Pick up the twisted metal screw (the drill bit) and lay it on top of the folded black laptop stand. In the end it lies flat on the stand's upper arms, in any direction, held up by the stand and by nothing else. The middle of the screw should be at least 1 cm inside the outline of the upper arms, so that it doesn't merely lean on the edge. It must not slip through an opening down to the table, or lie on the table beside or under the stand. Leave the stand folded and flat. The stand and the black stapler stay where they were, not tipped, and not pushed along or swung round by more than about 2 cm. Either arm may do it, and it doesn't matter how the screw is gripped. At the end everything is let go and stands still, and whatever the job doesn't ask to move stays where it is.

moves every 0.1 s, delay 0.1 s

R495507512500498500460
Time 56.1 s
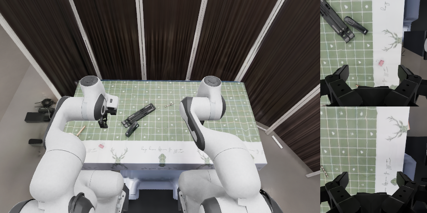C557 R555731376499600503503503400085e559649256 L433731373500600501499501400085e433649253

R489514524500496500460
R489514523499496500461
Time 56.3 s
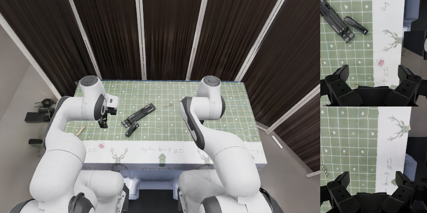C557 R553732379499600503505503400077e559648259 L433731373500600501499501400085e433649253

R491513522499497500470
R491511524500497500479
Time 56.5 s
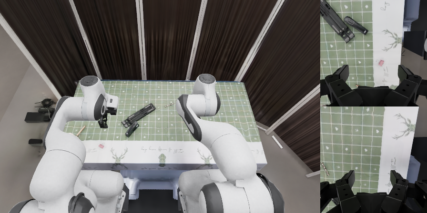C557 R551736383499600502508502400063e559645265 L433731373500600501499501400085e433649253

R486517530500496500488
R489515522
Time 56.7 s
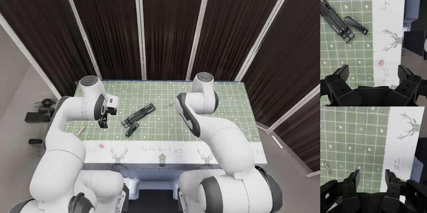C557 R549739389499600502511503401044e559643272 L433731373500600501499501400085e433649253

R492511520500498500500
R491511522500497500500
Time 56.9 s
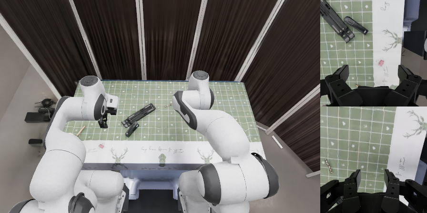C557 R547742394499600502512502401042e558641279 L433731373500600501499501400085e433649253

R487519530500496500500
R491515522
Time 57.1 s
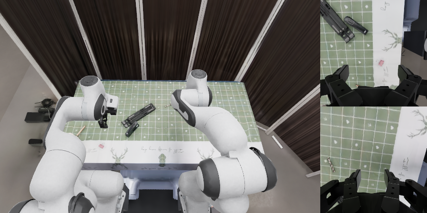C557 R545745398499600502515502401042e558641284 L433731373500600501499501400085e433649253

R492512520500498500500
R490511522500497500500
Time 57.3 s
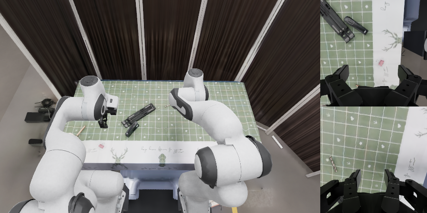C557 R543748403499600502517502401042e557641292 L433731373500600501499501400085e433649253

R486520530499496500500
R492516522
